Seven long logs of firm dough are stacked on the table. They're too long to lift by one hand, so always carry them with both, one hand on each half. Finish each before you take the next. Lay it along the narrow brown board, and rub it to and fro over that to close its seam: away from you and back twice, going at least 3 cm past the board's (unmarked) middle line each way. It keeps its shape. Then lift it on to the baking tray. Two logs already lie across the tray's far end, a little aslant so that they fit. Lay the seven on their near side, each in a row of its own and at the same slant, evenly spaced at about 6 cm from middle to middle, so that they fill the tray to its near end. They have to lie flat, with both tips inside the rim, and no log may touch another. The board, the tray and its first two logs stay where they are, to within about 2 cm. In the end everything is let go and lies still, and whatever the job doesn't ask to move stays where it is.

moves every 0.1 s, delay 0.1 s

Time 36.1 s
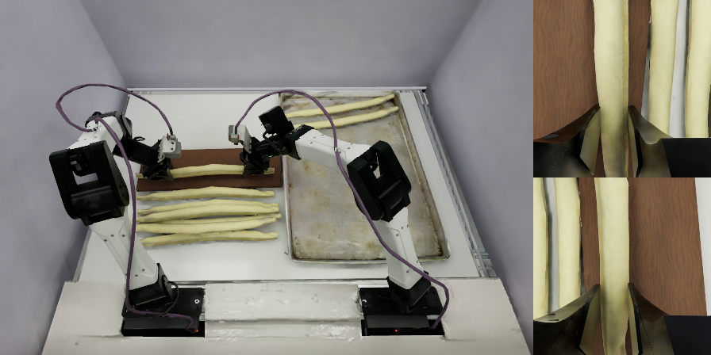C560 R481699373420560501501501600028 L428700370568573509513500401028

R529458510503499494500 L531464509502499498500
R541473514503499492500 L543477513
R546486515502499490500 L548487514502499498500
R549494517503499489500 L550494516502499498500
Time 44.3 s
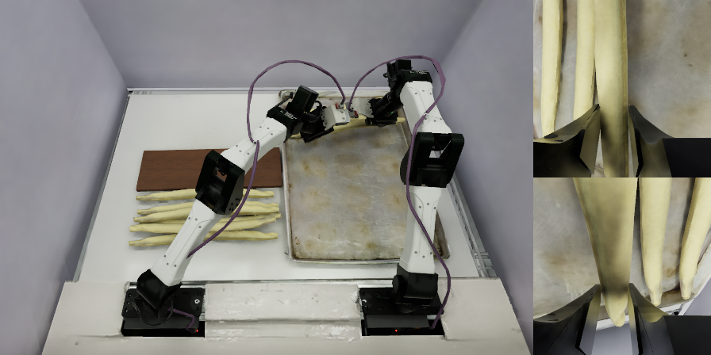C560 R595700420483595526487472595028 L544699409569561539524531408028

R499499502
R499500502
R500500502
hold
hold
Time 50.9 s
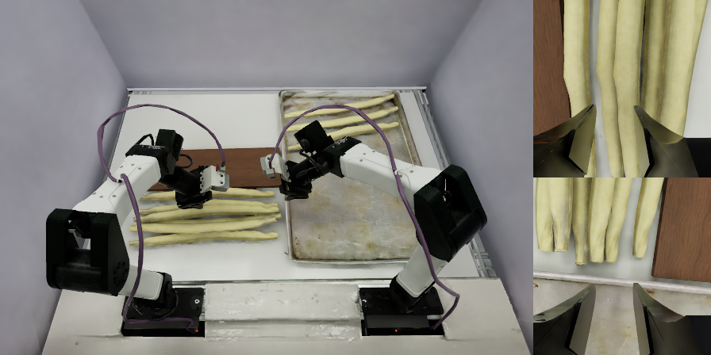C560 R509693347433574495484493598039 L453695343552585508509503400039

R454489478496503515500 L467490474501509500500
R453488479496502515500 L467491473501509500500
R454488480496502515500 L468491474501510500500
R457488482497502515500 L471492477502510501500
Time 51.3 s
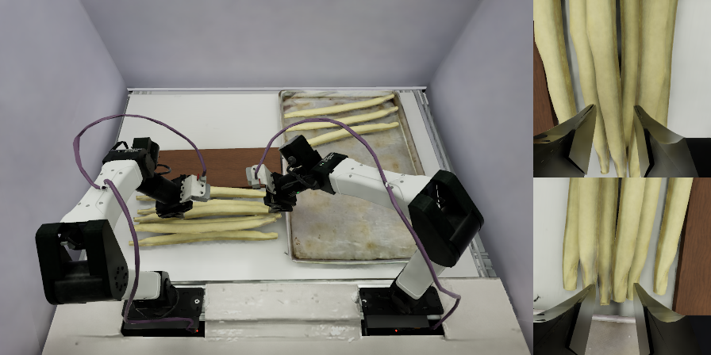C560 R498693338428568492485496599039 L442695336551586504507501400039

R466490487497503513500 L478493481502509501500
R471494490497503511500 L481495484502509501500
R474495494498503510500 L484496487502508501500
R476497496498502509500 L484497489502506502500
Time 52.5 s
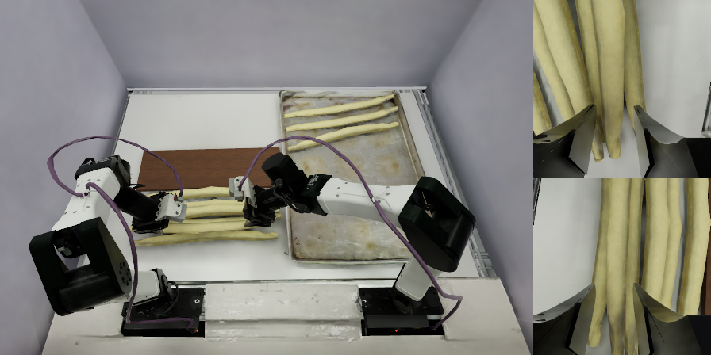C560 R483692328418556490487498599039 L430698326549587498499499400039

R493509505 L496497505503502501500
R494507505 L496495506504502501500
R495507505 L497495506503502501500
R496507505 L497495506503502500500
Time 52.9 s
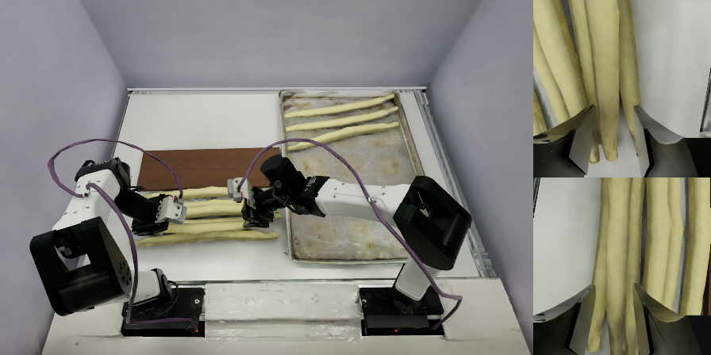C560 R482694328418556490487498599039 L429699325549587497498498400039

R498504503 L497495505503502500500
R499500502 L498495505503502500500
R499498502 L498495505
L498495505
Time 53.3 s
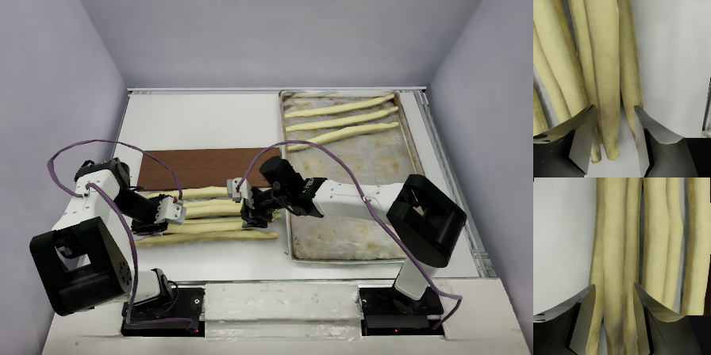C560 R481696329417555491488498599039 L429699325549587498497499400039

L499496504
L500497502
hold
L501500498
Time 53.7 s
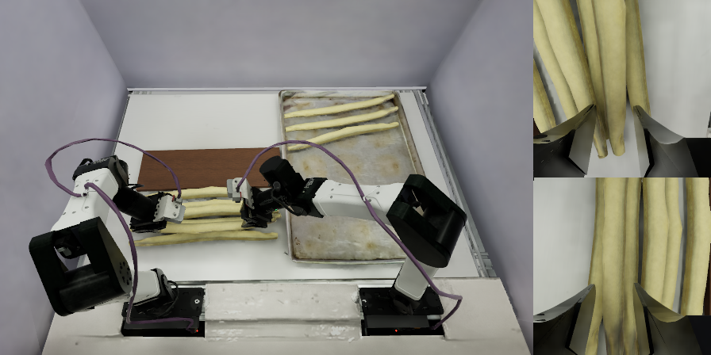C560 R481696329417555491488498599039 L428698327548587499496501400039

L501500498
hold
hold
hold
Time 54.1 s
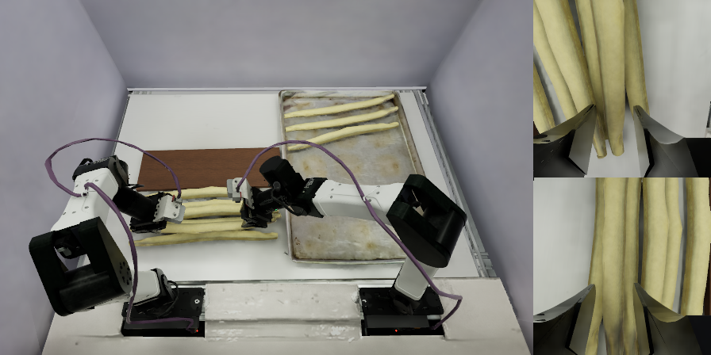C560 R481696329417555491488498599039 L428698326549587499496501400039

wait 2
R501494500500500500507 L501494500500500500508
R501488500500500500507 L501489500500500500508
R501480500500500500506 L501480500500500500506
R500470501 L502473500
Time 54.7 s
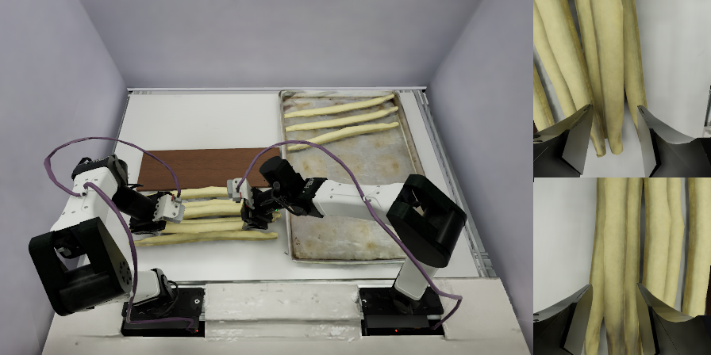C560 R481696329417556491488499599045 L428697326549587498496500400046

R508460510502499500500 L513467505501499499500
R518454517504499499500 L523464510502498498500
R529461523505498497500 L535472515502496496500
R538472527506498495500 L543481519502495495500
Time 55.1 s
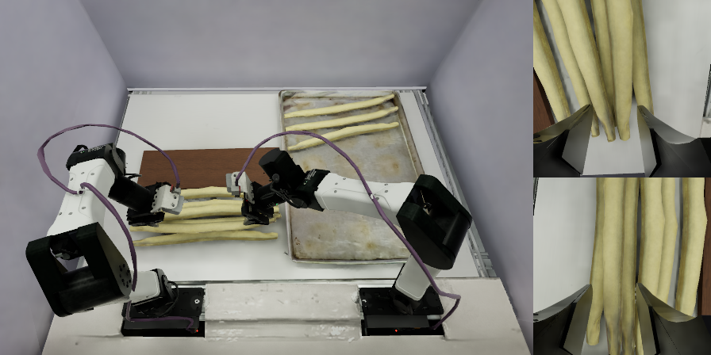C560 R483689332419559492489499599045 L431688330548588500495502400046

R541484523505497493500 L543490520502493494500
R541490519504495493500 L542493526504492494500
R539490518504494493500 L541494533506490494500
R538487520505494495500 L542494536507490494500
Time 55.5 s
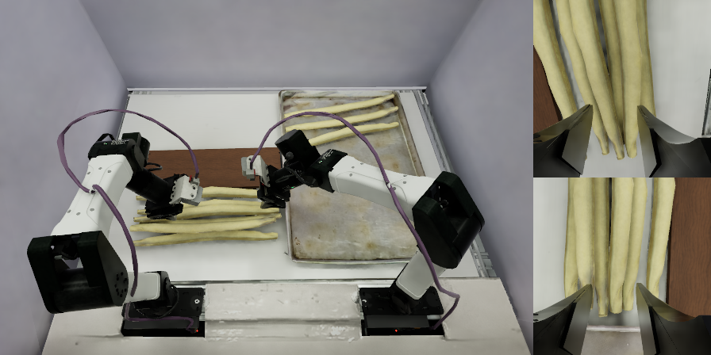C560 R494687341424565496491496600045 L441685332551586498496501400046

R537486521505494495500 L543495538507491494500
R537489520504494494500 L544495539507491494500
R537491520504494494500 L543495540507491494500
R537494520503494494500 L545494540508491493500
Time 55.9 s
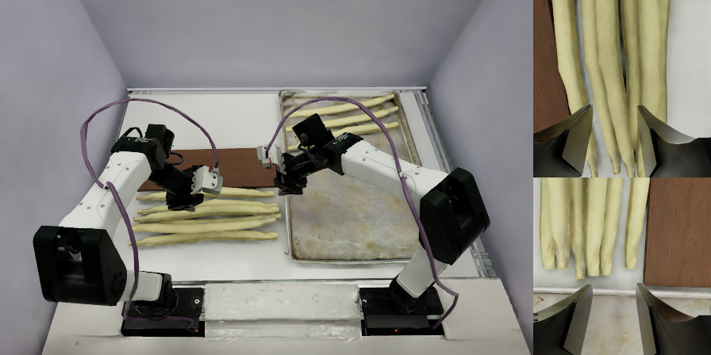C560 R507685351429571499490491599045 L454686340553585503501503400046

R538500520502495492500 L545493541508492493500
R538503520502495492500 L545493540509492493500
R538504520502495491500 L546492541509492493500
R540503522502496491500 L546492541510492493500
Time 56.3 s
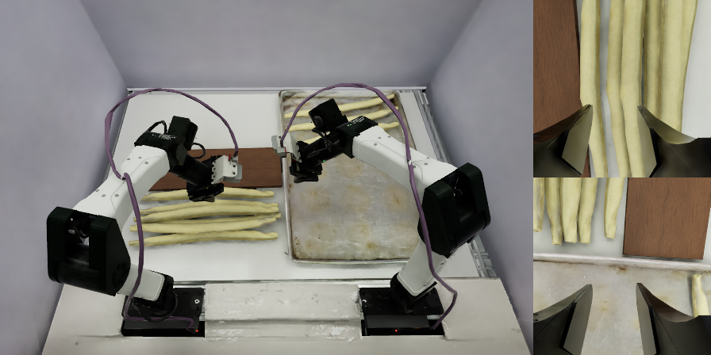C560 R518684359434575501488488598045 L466686347556583507506504400046

R540502523503497491500 L545491542510492494500
R540502523503497490500 L545490543511492494500
R541503522503497490500 L545490543511492495500
R540503522502497490500 L545489543511493495500
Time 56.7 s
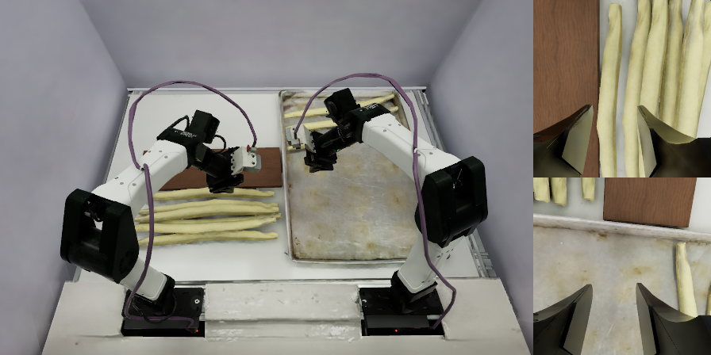C560 R529684367439579504487485598045 L476687354558581511510506401046

R541504523502497490500 L545489542511493494500
R542504523502497490500 L546489543512493494500
R541503522502497490500 L546488541512493494500
R541503521502498490500 L547487541512493494500
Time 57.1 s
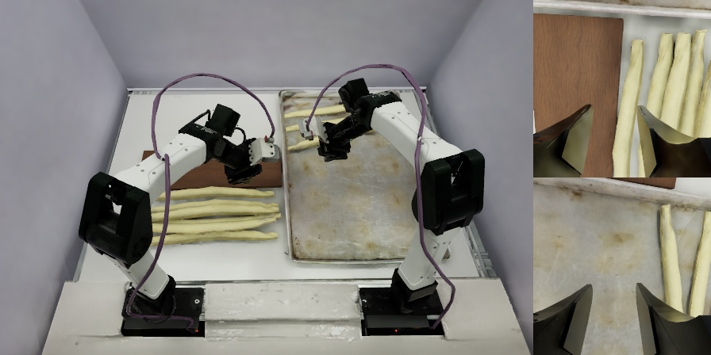C560 R542684377447584509485481597045 L489688363559579516514510401046

R541503522502498490500 L548486542512493493500
R540503522502498491500 L547486541512493493500
R541503522501498491500 L548486541512493493500
R541503522501498491500 L549486540512493493500
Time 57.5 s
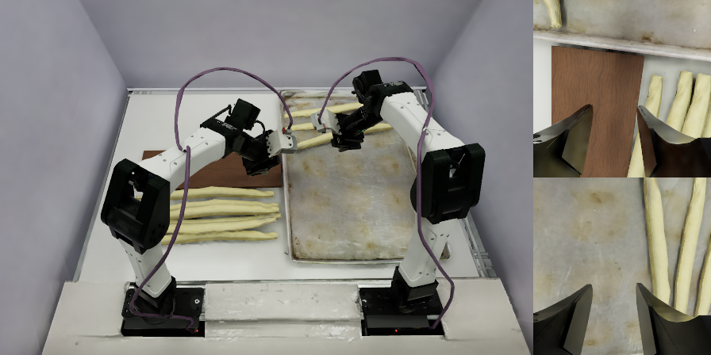C560 R552684385453587512485478596045 L499688370560577521517513402046

R540503521501498491500 L549485539512493492500
R540504521501499491500 L549484539512493492500
R540504520501499491500 L549484538511493492500
R540504521501499491500 L550483538512493492500
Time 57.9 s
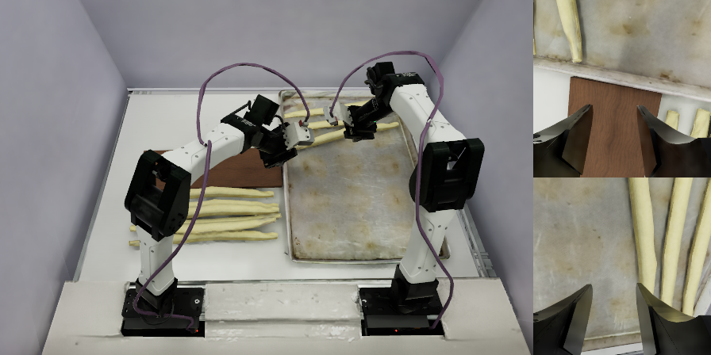C560 R565685396461590517484474595045 L513689379561575526521517404046

R541503521501499491500 L550483537512493492500
R542503521501499490500 L550483536511493492500
R541504520501499491500 L550483536511494492500
R540506520500499491500 L549484536511494492500
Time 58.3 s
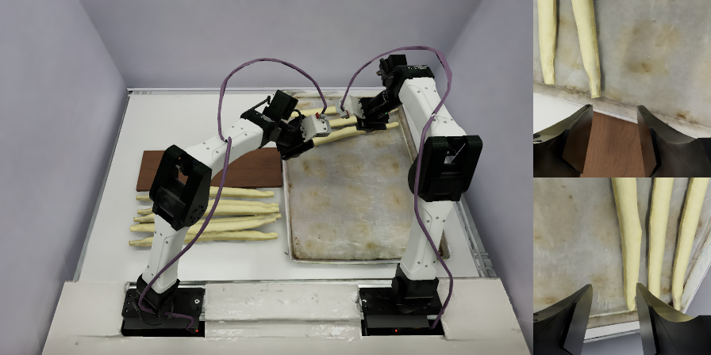C560 R577685405468592523483471594045 L525690388562572532524521405046

R540509520500500491500 L547488533510494493500
R538511519500500491500 L544491530509494493500
R532517514499500493500 L538498525508494494500
R525520510498499494500 L530503520507495495500
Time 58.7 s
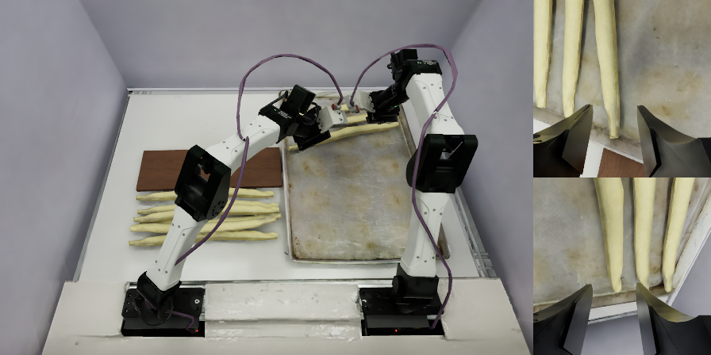C560 R588686414476593527482468593045 L537690397564567538528526408046

R517517506498499496500 L521502515506495496500
R511517504498499497500 L517500514506496495500
R508515503 L516496513506496495500
R507513504 L516493513507497494500
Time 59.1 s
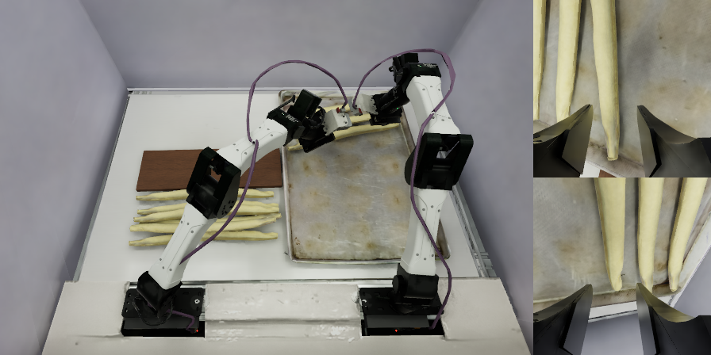C560 R593692416479594526481470593045 L540697400562568539529526408046

R507514505 L517492514508497493500
R507514503 L516490512508497493500
R506515502 L515490513508497493500
R505514501 L514492512508497494500
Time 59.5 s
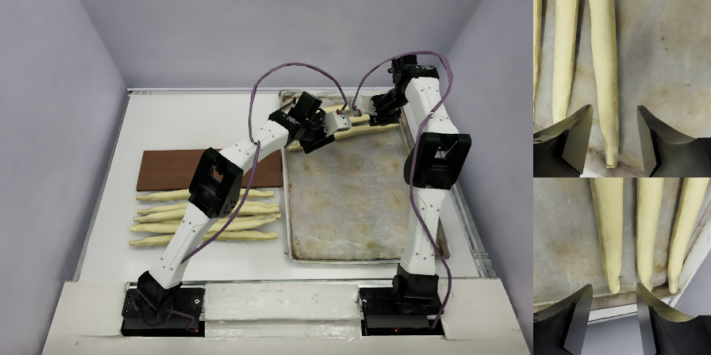C560 R593694418479594526480470593045 L541699401562568539530526408046

R505515501 L513497512507497494500
R504516500 L512499511506497494500
R504517498 L512497510506498495500
R504515497497499499500 L511496509506498495500
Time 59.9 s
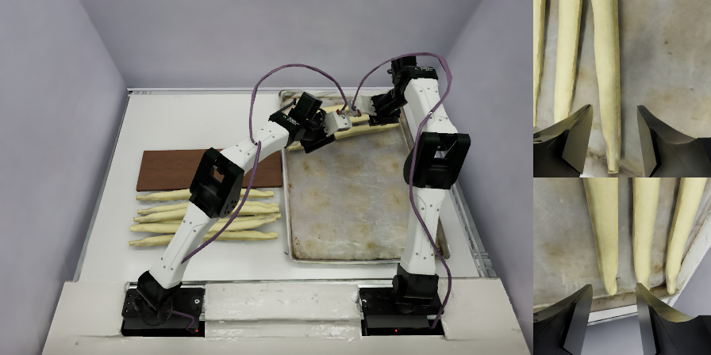C560 R593695419480594528480468593045 L542700402563567540530527409046

R504514496497499499500 L510494509506498495500
R504513495497499499500 L510492509506498495500
R504512495497500499500 L511492509506498495500
R504510495497500499500 L511492508506498495500
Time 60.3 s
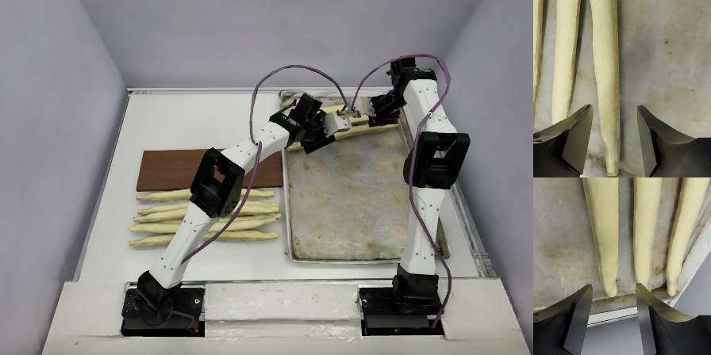C560 R594697420480594528480468593045 L542700402563567540530527409046

R503506496 L510492508506498495500
R503505497 L508493506505498496500
R502504498 L507494504504499497500
R501503498 L507492502503499497500
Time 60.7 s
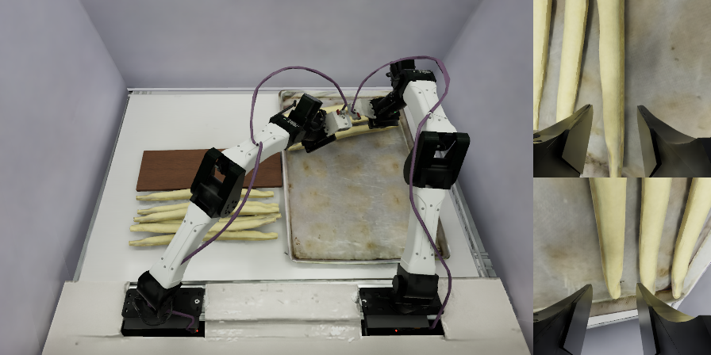C560 R594698419481595526480470593045 L543700404563564544532529410046

L505493501
L502496500
L499498500
L498498500
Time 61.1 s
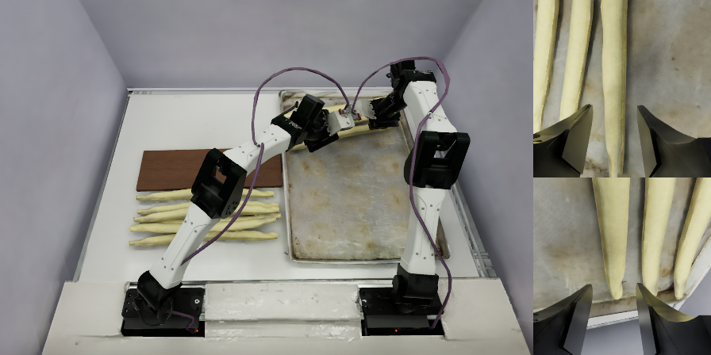C560 R595699419481595526480470593045 L545699404565561545533531411046

L498497500
L498497500
L498497500
L498497500
L499497500
L499497500
L499497500
R499505503 L497501504
R499511505 L496506507
R498518507 L496513509
R498523509 L497519509
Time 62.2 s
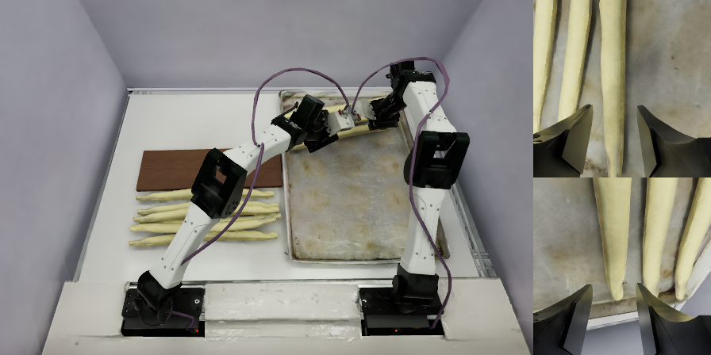C560 R595700419481595525480471593045 L545700404564562545533531411046

R497523509 L496524511
R497516507 L497524509
R497512506 L497528508
R498509506 L498529506
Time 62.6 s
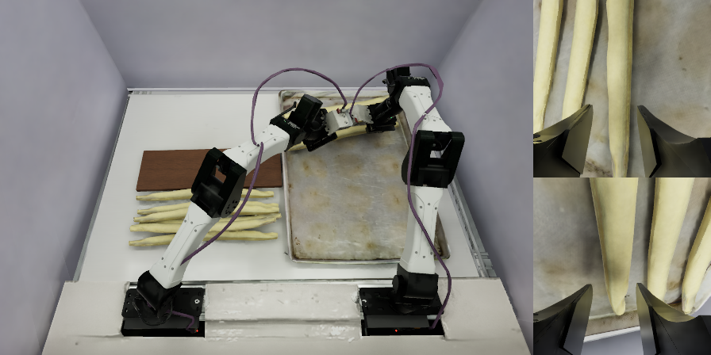C560 R595706420481595525480472594045 L544701406564561547535531412046

R498509507 L499528505
R498511506 L499527505
R498512505 L498527506
R498509505 L498525505
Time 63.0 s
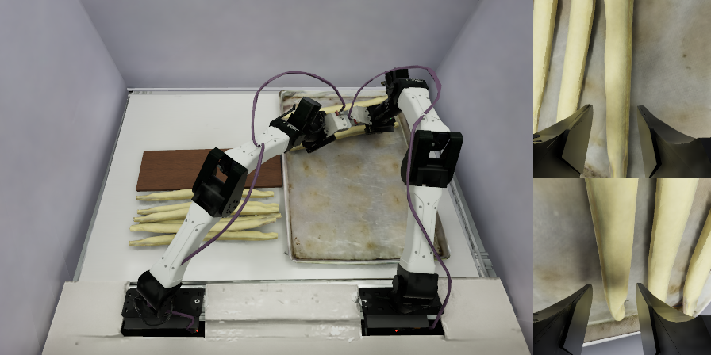C560 R595709421481595525480471594045 L544704407564561547535531412046

R498506505 L498524505
R498506504 L499523504
R498505504 L500521503
R498503503 L500520503
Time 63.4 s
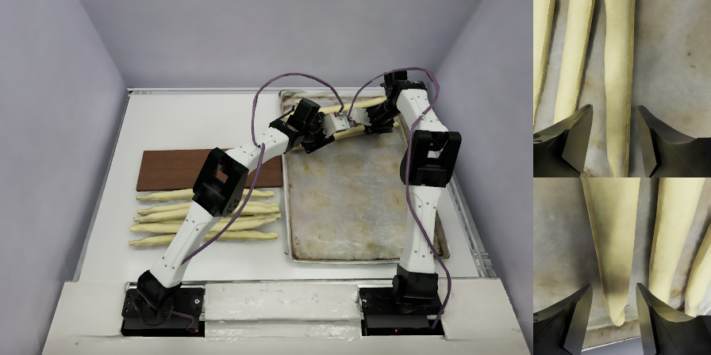C560 R595710422481595525480471594045 L543706407564561547535531412046

R498502503 L499518502
R498501503 L499517502
R498501503 L499516503
R498500503 L499516502
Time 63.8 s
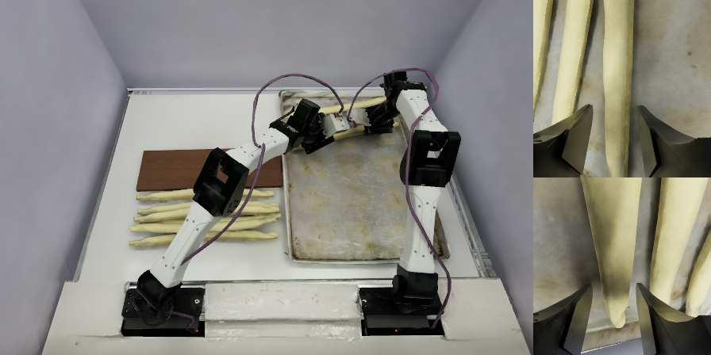C560 R595711422481595525480471594045 L543706407564561547535531412046

R498498503 L499515502
R498498503 L499511501
R498498503 L501503501
R498498502 L500503499
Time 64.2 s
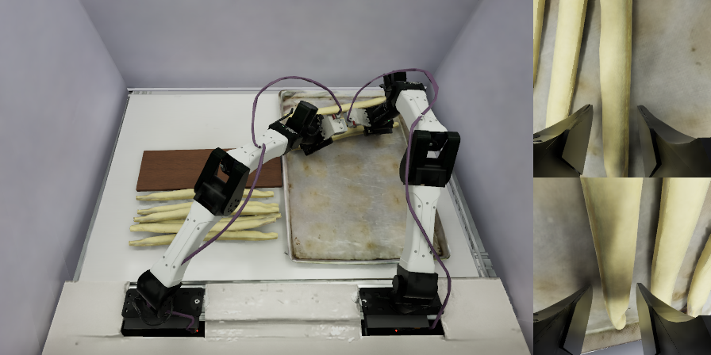C560 R595712422481595525480471594045 L543709408565561546534530411046

R498498502 L500504499
R499498501 L499503499
L499504499
L499504499
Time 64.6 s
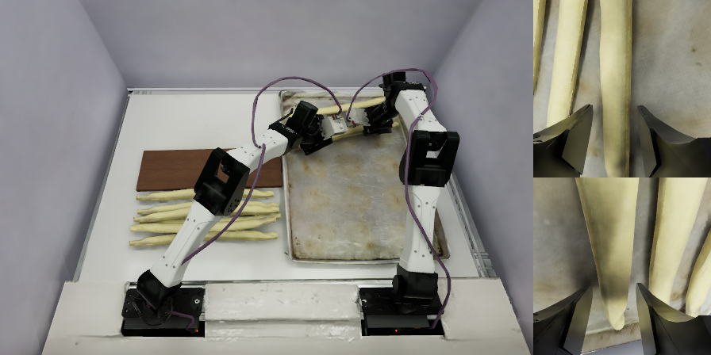C560 R595712422481595526480471594045 L543709408565561545533531411046

L500503499
L499503499
L499503499
L499503499
L499506500
L499509501
L498511501
L498508500
L497506498
L497506498
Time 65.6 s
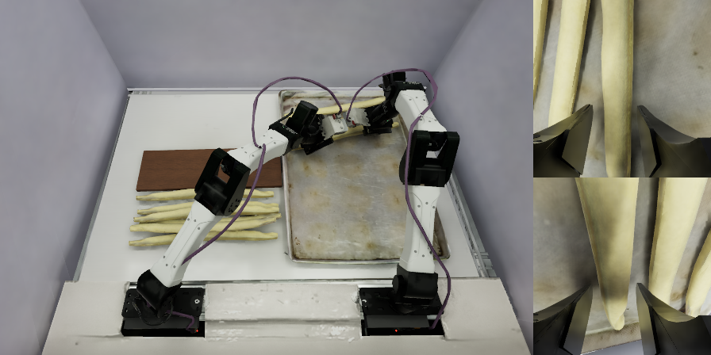C560 R595712422481595526480471594045 L544709409566560546533531411046

L497506498
L497506498
L497506498
L497506498
L497506498
L497506498
L497506498
L497506498
L497506498
L497506498
L497506498
L497506498
L497508499
L497511500
L497512500
L497510499
L497508499
L497508499
L497508499
L497508499
L497508499
L497508499
L497508499
L497508499
L497508499
L497508499
L497508499
L497508499
L497508499
L497508499
R500499500500500500467 L497508499499500501466
R499499500500500500467 L497508499499500501466
R500500500500500500475 L497507499499500501476
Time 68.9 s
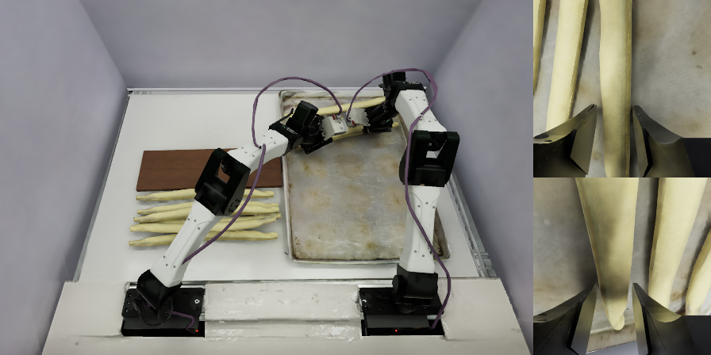C560 R595712422481595526480471594032 L544710408566560545533531411032

R500500500500500500485 L497505501500499501486
R500500500500500500486 L497505501500499501486
R500500500500500500486 L497505501500499501486
L497505500
L497505500
L497505501
L497505501
L497505500
L497505501
L497505501
L497505501
L497505501
L497505501
L497505501
L497505501
L497505500
R500500500500500500505 L497505500500499501505
L497505500
L497505501
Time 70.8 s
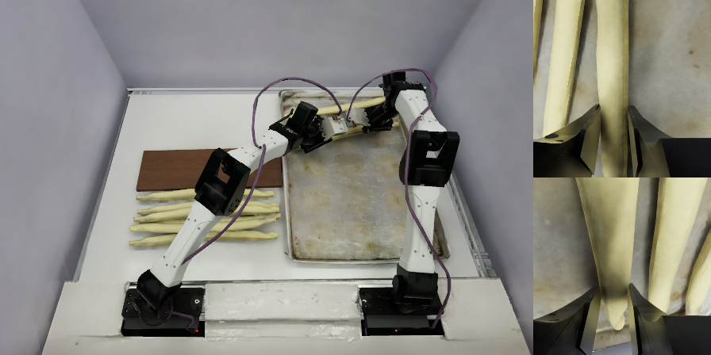C560 R595712422481595526480471594027 L544710408566560545533530410027

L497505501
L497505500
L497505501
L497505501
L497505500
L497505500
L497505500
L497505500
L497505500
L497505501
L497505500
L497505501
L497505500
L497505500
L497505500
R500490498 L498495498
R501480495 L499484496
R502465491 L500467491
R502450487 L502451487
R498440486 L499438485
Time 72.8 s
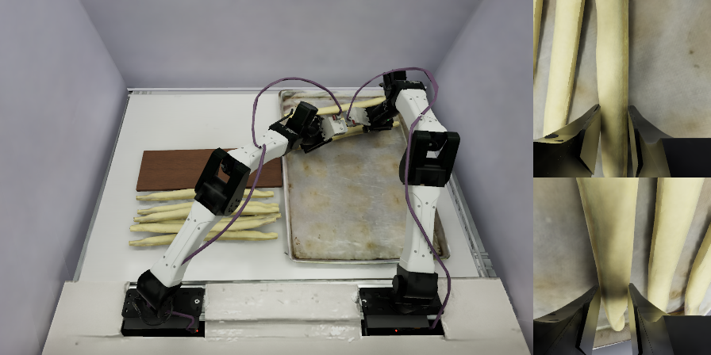C560 R595710422481595525480472594028 L544710408566561544533530410028

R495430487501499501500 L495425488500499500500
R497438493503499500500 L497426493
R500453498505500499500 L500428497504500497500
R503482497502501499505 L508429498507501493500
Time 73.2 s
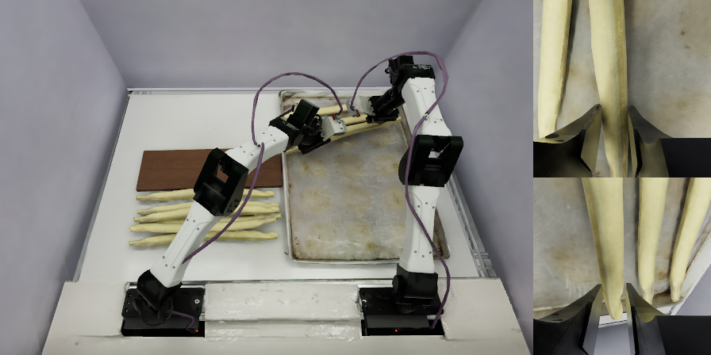C560 R592696419479595523480472594024 L540709405561568541532526409027

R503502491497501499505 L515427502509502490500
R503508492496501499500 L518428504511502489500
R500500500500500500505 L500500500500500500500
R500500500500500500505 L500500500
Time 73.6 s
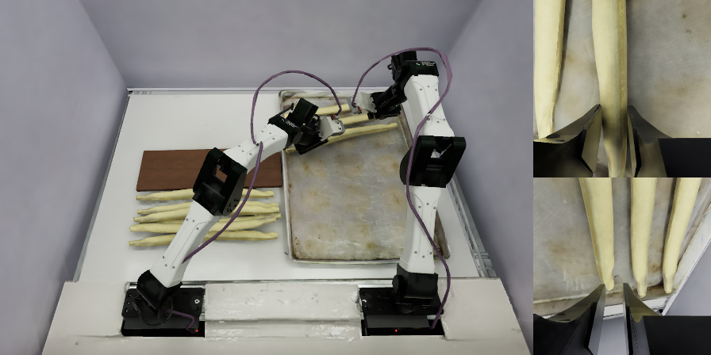C560 R592692419479594526479470593018 L537709403556572540532525409026

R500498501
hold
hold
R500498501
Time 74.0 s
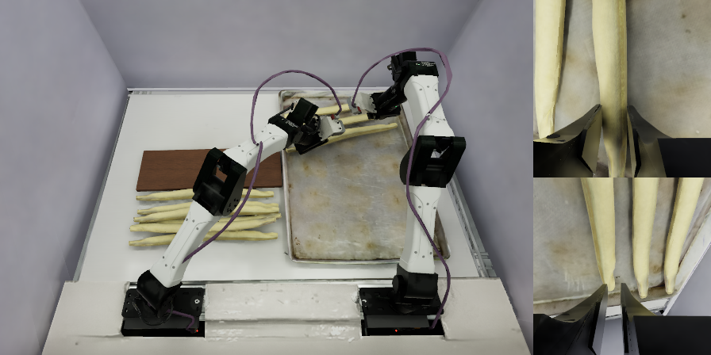C560 R592692419479594525479470593014 L537709403556572540532525409026

R500498501501500500530 L501495499500500500519
R500498501501500500530 L502491498500500500519
R501506501501500500523 L505487499503500497516
R501513501 L510481501506500494500
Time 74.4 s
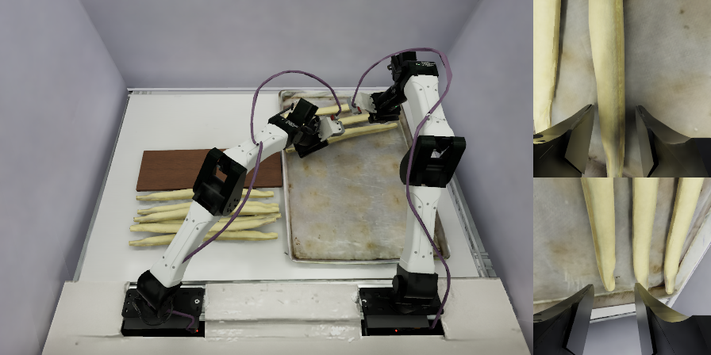C560 R592692419479594525479470593043 L536710402556574538532524408044

R501512501 L511480503506500494500
R501509505503499499500 L514476503507500493500
R502505508505499499500 L516474503508500492500
R502505507505499498500 L517472503509500491500
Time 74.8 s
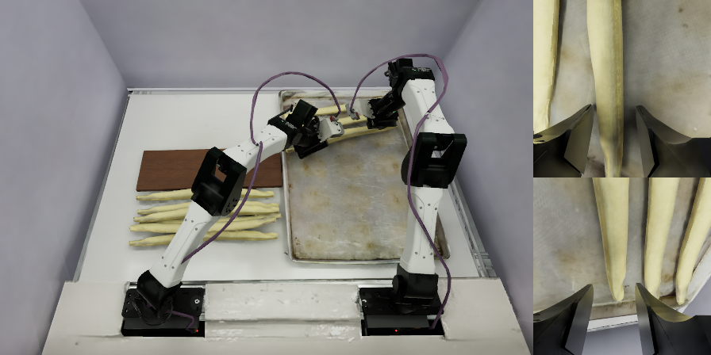C560 R592698417479595522479473594043 L537710402557572539532525409044

R502504507504499498500 L516471503508500491500
R502501507504499498500 L515471503507500492500
R502501507504499498500 L515470503507500492500
R502505505503499498500 L515468503508500491500
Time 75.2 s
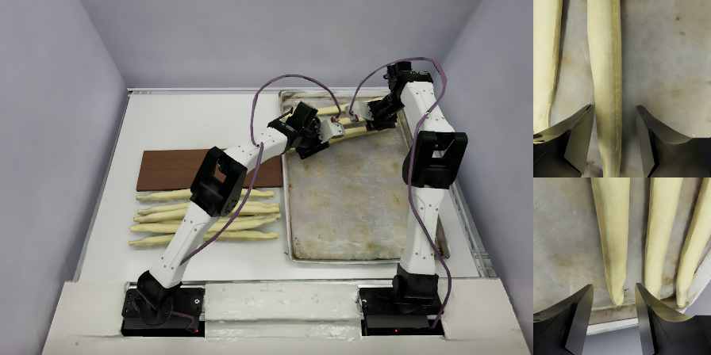C560 R592700418479595524479472594043 L538710402558570541532526409044

R502507503502499498500 L515467503508499491500
R502505504503499498500 L515466503508500491500
R502500505503499498500 L515466503507500492500
R502498505503499498500 L513467503507500493500
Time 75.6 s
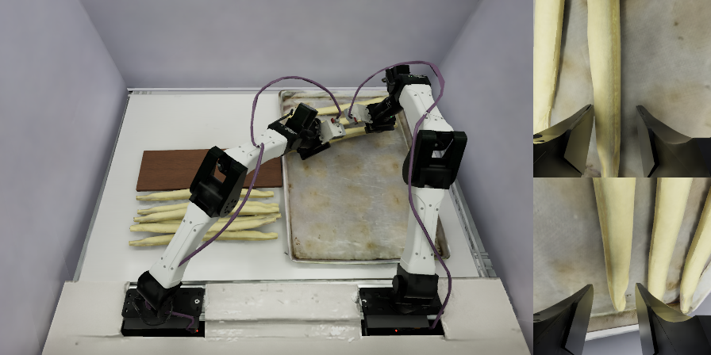C560 R592703417479595523479472594043 L539710402560568542533527410044

R502495505503499498500 L512467504506499493500
R502495505503499498500 L511467504506499493500
R502495504503500498500 L511467505506499493500
R502495504503500498500 L510468504506499494500
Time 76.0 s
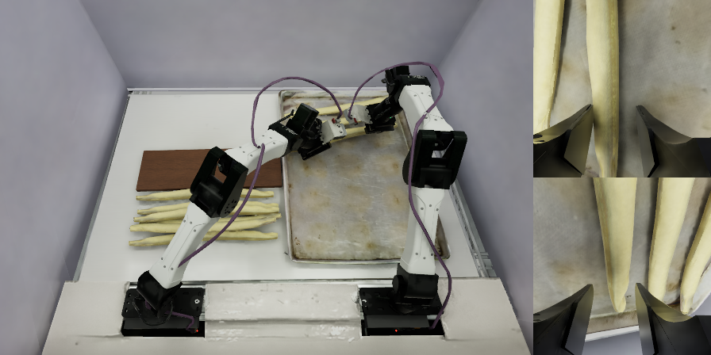C560 R592704418479595523478472594043 L540709402561567543533528410044

R502496504 L507473504506499495500
R502497502 L504483504504499497500
L500496503
L498508501
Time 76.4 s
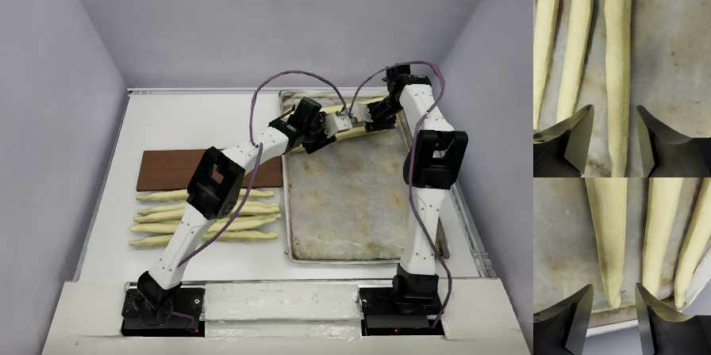C560 R593702419480594526478470593043 L543699403565560547535531412044

R500502498 L497512500
L497511500
L497511499
L498511499
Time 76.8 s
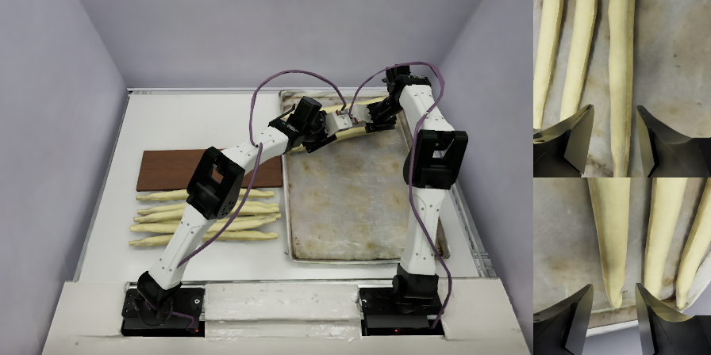C560 R593703419481595526478470593043 L543699404564560548536532412044

L498511499
L498511499
L498510499
L498510499
L498510499
R499506501499500501500 L497516498497501502500
R498512502 L495522497496501503500
R498518504 L495524499497501503500
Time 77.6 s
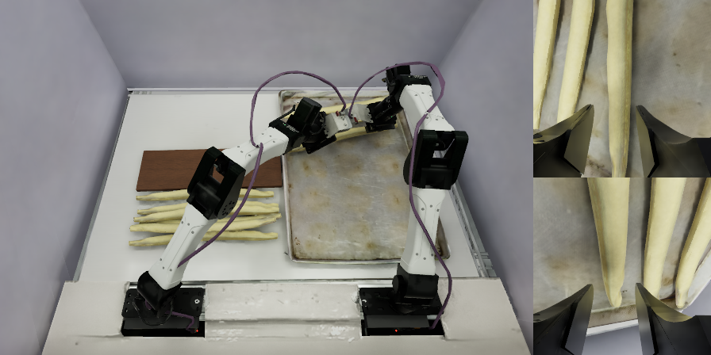C560 R593702419481595526478470593043 L543701403564561547536531412044

R497522505 L496523500497501502500
R498525504 L497519502
R498528503497500501500 L497515504
R499530502496500501500 L497510505
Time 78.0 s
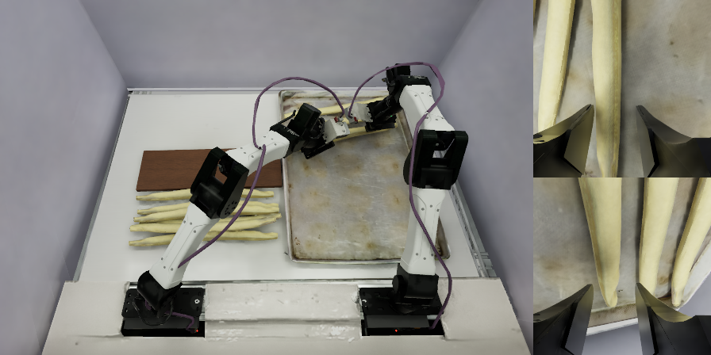C560 R593702420481594528478468592043 L542708402562564545535529411044

R498532501496500501500 L498507506
R498535501495500501500 L499507506
R498535501495500501500 L500506506502502498500
R498537500494500502493 L499508505501502499493
